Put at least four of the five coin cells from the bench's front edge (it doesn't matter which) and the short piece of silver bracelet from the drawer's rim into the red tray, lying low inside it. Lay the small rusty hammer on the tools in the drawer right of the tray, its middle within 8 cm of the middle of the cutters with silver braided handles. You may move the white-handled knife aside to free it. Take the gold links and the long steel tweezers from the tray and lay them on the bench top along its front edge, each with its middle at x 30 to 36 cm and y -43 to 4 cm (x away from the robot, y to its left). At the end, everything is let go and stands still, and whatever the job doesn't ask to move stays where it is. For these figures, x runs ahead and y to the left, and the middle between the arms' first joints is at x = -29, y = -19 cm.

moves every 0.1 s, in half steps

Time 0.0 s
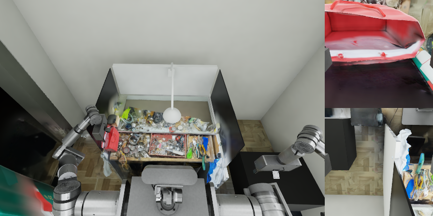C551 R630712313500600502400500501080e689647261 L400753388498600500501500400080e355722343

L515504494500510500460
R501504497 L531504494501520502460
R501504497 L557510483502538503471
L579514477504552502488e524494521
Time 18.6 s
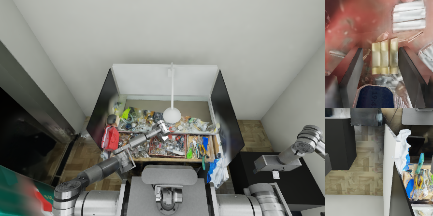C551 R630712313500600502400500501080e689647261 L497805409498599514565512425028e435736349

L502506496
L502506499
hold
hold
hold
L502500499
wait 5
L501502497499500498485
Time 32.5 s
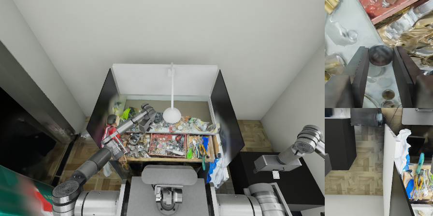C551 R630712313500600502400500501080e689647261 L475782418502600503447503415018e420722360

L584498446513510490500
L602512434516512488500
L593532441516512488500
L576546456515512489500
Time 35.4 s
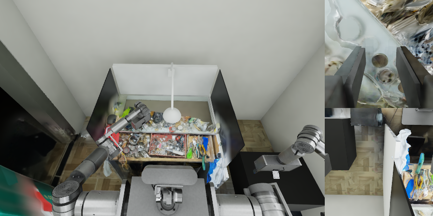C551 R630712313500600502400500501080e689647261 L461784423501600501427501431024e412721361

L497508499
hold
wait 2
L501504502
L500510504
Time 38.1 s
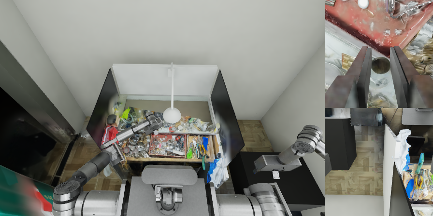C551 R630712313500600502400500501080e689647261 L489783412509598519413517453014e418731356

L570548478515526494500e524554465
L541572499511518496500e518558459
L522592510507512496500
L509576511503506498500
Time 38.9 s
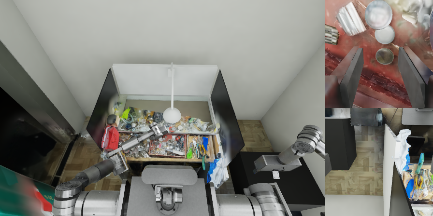C551 R630712313500600502400500501080e689647261 L497802413514596525409523466027e423743347

hold
hold
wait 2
L497480495
L494460490
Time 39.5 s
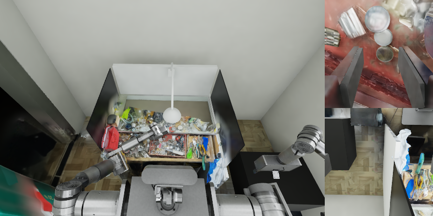C551 R630712313500600502400500501080e689647261 L497800412514596525408522467027e423742348

L488428484498506504500
L483404480494512506500
L459418501492518507500
L430446520492520509500
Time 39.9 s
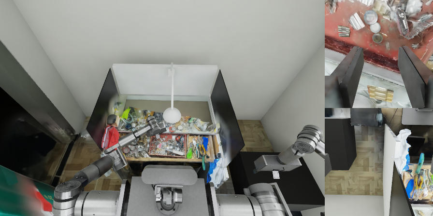C551 R630712313500600502400500501080e689647261 L491785409513598518404517476027e420736352

L398470536490520510500
L385482546488520511500
L377486551486518512500
L379484550488520511500
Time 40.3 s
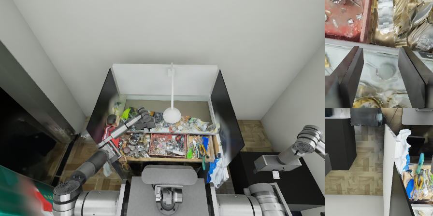C551 R630712313500600502400500501080e689647261 L468781417506600506401507492027e410727359

L385486546490518510500
L395488542490516510500
L433506528493510508500
L467520515
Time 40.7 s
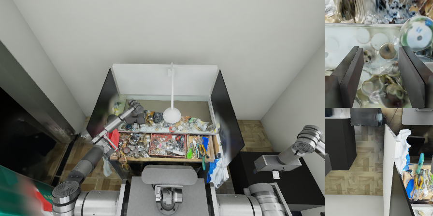C551 R630712313500600502400500501080e689647261 L451781424500600501400500502027e403720362

L489516504
L496506500
hold
hold
L512502500499500491500
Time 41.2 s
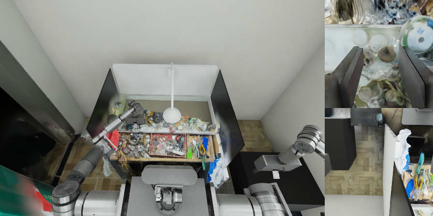C551 R630712313500600502400500501080e689647261 L451782424501600500400501502027e403721362

L523504500499500482500
L516512500498500485500
L509518499499500491500
L504520500
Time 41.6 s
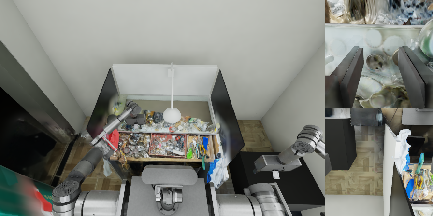C551 R630712313500600502400500501080e689647261 L454785424510599500401510502027e402723361

L499520498
L499512498
L500504500
hold
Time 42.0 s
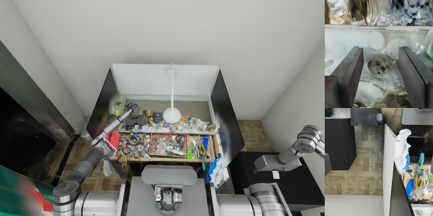C551 R630712313500600502400500501080e689647261 L454786424511599500401511502027e402724360

hold
hold
L508502493
L514502488
L516502484
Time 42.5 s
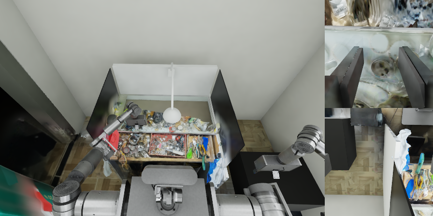C551 R630712313500600502400500501080e689647261 L455786423511599500401511502027e402725360

L518502483
L519502484
L519502484
L511496491
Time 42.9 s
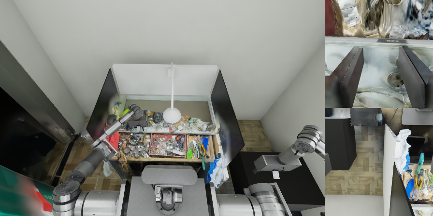C551 R630712313500600502400500501080e689647261 L459786421511599500401511502027e403726359

L503490498
L485488502500500507500
L469488506502500515500
L472496507502500515500
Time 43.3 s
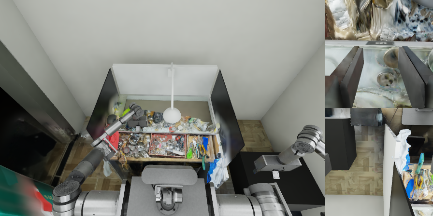C551 R630712313500600502400500501080e689647261 L455785420504600500400504502027e403725360

L477506504500500512500
L488504503
L497500502
hold
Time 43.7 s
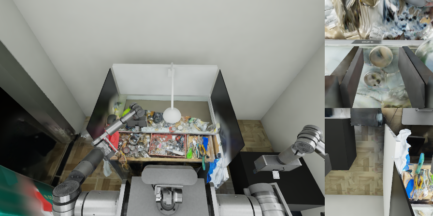C551 R630712313500600502400500501080e689647261 L453786421500600500400500502027e404724360

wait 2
L500504504
L498508508
L499512505
L499514503
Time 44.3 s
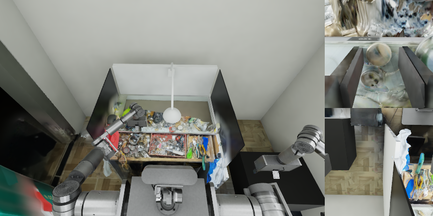C551 R630712313500600502400500501080e689647261 L453787422500600500400500502027e404723360

L500508500500500500486
L500502500500500500486
L500502500500500500494
L500502500500500500495
L500502500500500500495
L499502498500500500495
L501486497500500500505
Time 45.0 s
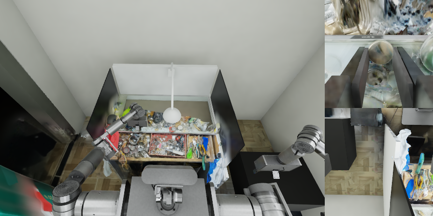C551 R630712313500600502400500501080e689647261 L453787422500600500400500503018e405723360

L502470499
L522468494503492498500
L543472487506484494500
L573488474508478491500
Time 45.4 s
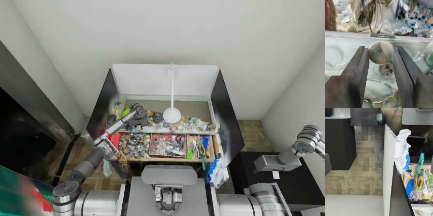C551 R630712313500600502400500501080e689647261 L459782420502600503400503493018e406724360

L592502467509470488500
L604508460509470488500
L605508458511470487500
L607510457511470487500
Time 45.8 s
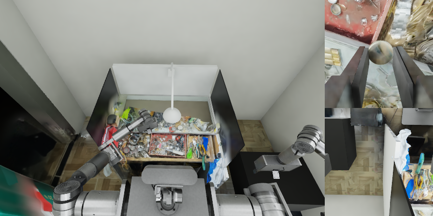C551 R630712313500600502400500501080e689647261 L479782414509599513406513469018e414733355

L605512458511470487500
L584532474509472488500
L562554487509472488500
L534574503507478492500
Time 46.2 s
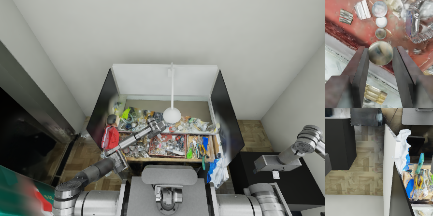C551 R630712313500600502400500501080e689647261 L494789411514596524416525452018e422741349

L518586511503486494500
L506568510501492497500
L505548504
L504522502498500501514
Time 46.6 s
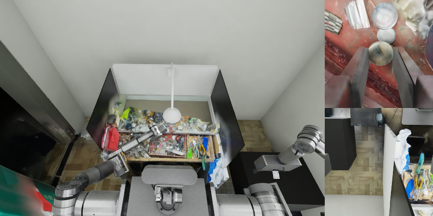C551 R630712313500600502400500501080e689647261 L496801413515595526419527448022e424745345

L500508500498500501509
hold
hold
hold
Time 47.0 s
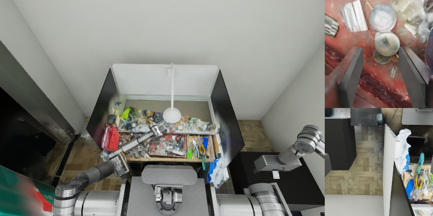C551 R630712313500600502400500501080e689647261 L496802413515596526419526448028e424745345

hold
L497484495
L495466491
L502452483499498498500
L508446477499494498500
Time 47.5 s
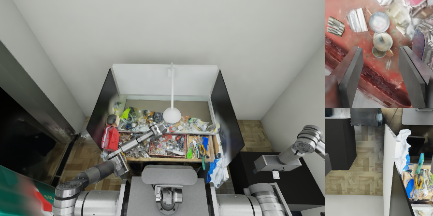C551 R630712313500600502400500501080e689647261 L496796409514596524419525446028e424745345

L525460472494478490507
L542476464487464482507
L556486456483460480500
L562492452483458480500e533506485
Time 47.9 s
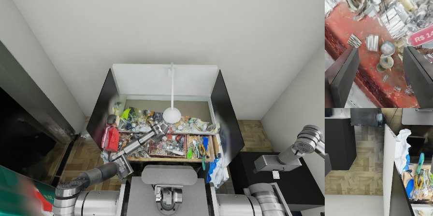C551 R630712313500600502400500501080e689647261 L504790402519596521441528425035e430746342

L561494450483458480500e524502490
L555494454485462483500
L541496467489472488500
L530496476491482492500e507498500
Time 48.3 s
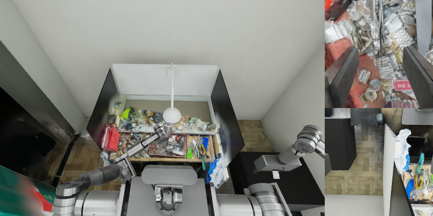C551 R630712313500600502400500501080e689647261 L514789395525595518463526411035e435748339

L515498489495492496500e493494508
hold
hold
hold
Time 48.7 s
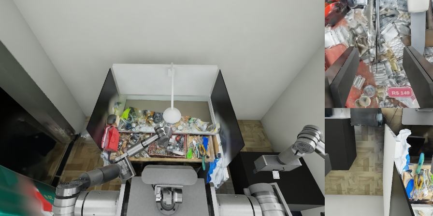C551 R630712313500600502400500501080e689647261 L516789393526595516467524409035e435747340

L504510502498500501479
L510520506496498500479
L517536509492498502491
L522548510492500502500e509472520
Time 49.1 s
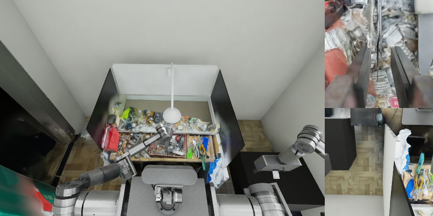C551 R630712313500600502400500501080e689647261 L519795394526596513467521408015e437746341

L517542509e500478521
L503530510
L502516503
L502506499
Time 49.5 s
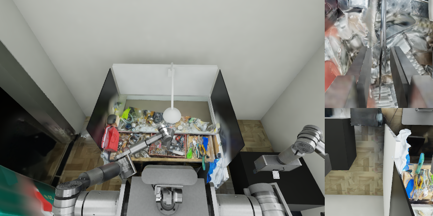C551 R630712313500600502400500501080e689647261 L520800396525596512467520408014e437743343

hold
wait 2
L501508497
L501518497501502502500
L503522498
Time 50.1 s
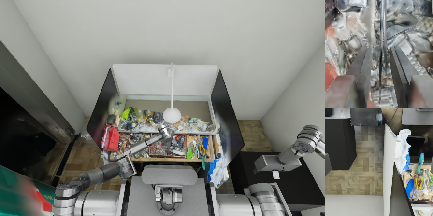C551 R630712313500600502400500501080e689647261 L520802396525596512466520408014e437744342

L504520500
L502510499
hold
hold
hold
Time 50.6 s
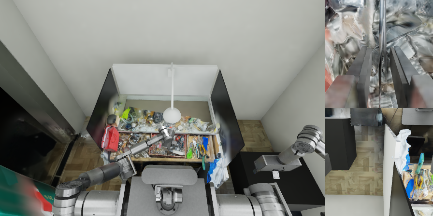C551 R630712313500600502400500501080e689647261 L521803396524596512466520408014e437744342

L502502499499500498486
L502504499499500498486
hold
hold
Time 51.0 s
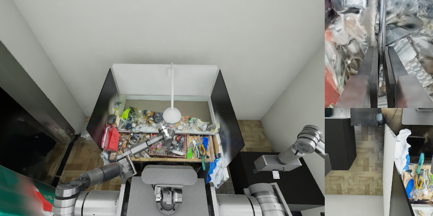C551 R630712313500600502400500501080e689647261 L521803396525596512466521408004e437744342

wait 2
L497486499
L495470499
L481442504497492502497
L468420509494482501497
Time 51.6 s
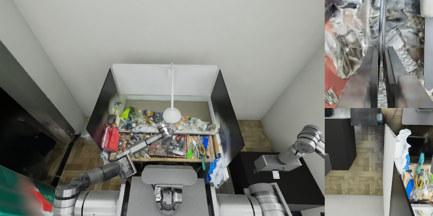C551 R630712313500600502400500501080e689647261 L518797395523597510470517406004e436742344

L446418527492472502497
L426430540488466503497e460456546
L414448555488464503497e445452553
L399460568490464506497
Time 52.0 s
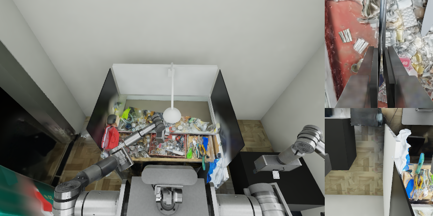C551 R630712313500600502400500501080e689647261 L503784403519598506493508401004e429735352

L396470567489464504497
L400474567489466504497
L393490571492480509497e447444540
L390500573496494514497e447436540
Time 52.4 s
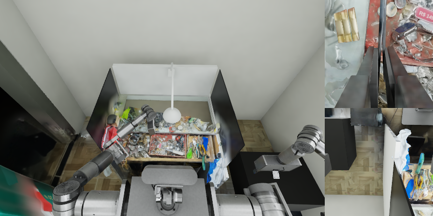C551 R630712313500600502400500501080e689647261 L482781416513599501511500401004e421727358

L398510566499498514497
L423516551499498510497
L461524528499498505497
L487528510
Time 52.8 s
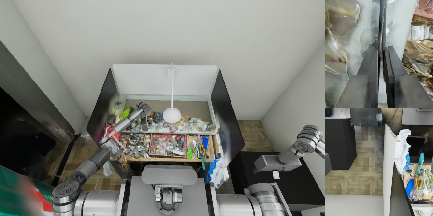C551 R630712313500600502400500501080e689647261 L469785424506600501512500401004e417721361

L498516501500500500514
L500502500500500500508
Le491492505
Le491492505
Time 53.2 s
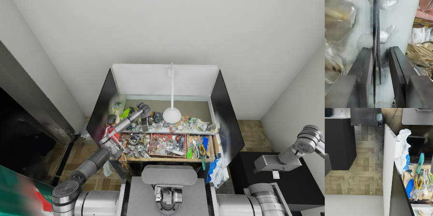C551 R630712313500600502400500501080e689647261 L469787424506600500511499401013e417721361

L497500502
hold
hold
hold
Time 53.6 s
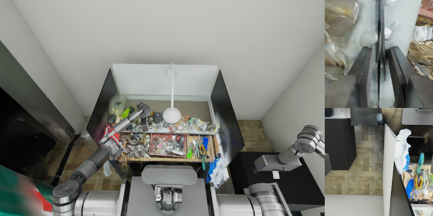C551 R630712313500600502400500501080e689647261 L469787424506600501511500401013e416720361

R482510508500500500460 L504478500
R463520517503502501460 L506458499500502500500
R433536528503504501475 L535444496504512500528
R406548541503504501492 L559438491506520499528
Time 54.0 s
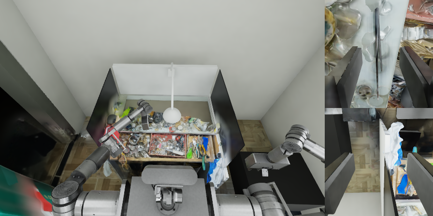C551 R619717319498600506400497505041e684637270 L472779424506600501507501400035e418717363

R398560543502502499495 L559448491506520499511
R393566546502502499500 L547460493504514500500
R394572545502502499500 L526480497502508499500
R394576545502502499500e364434648 L509492499
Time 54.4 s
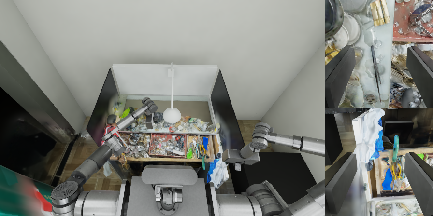C551 R595730330496599510401495509038e664620297 L481772422507600503497503400041e423713363

R397580546502502499500e353454645
R401582548502502499500
R401584548502502499500
R401586548503502498500
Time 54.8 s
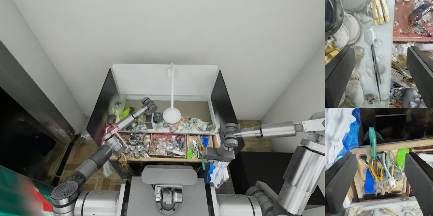C551 R574747342495599514401493513038e635616323 L481772422507600503497503400041e422713363

R399586549504502500500
R397586550503502501500
R398586548503502501500
R396586549505504501500
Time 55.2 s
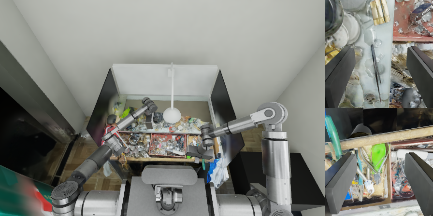C551 R552763354494598518402491517038e607626341 L481772422507600503497503400041e422713363

R397586550505504501500
R397586550504502502500
R398588552503502501500e433616555
R398590552e448632553
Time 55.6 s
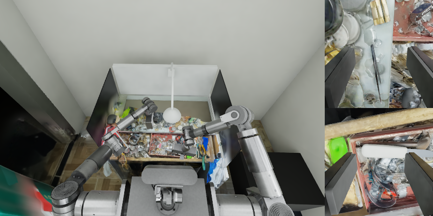C551 R532780367494597522402490519038e589645351 L481772422507600503497503400041e422713363

R398588548
R405584548
R431564536e477608520
R453546518e496590516
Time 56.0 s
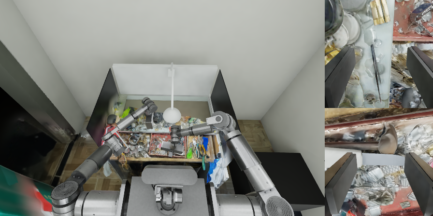C551 R516794377494597522402490519038e581666357 L481772422507600503497503400041e422713363

R474524503
R493508500
hold
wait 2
R500512504
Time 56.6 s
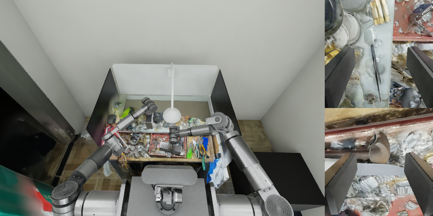C551 R514797378494598521402490519038e581673358 L481772422507600503497503400041e422713363

R502526508
R501528506
R500524504e521548509
R499518503e526550508
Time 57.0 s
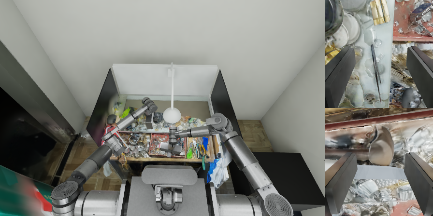C551 R514801379494597522402490519038e582678358 L481772422507600503497503400041e422713363

R496518498
R498510501
R500504500
hold
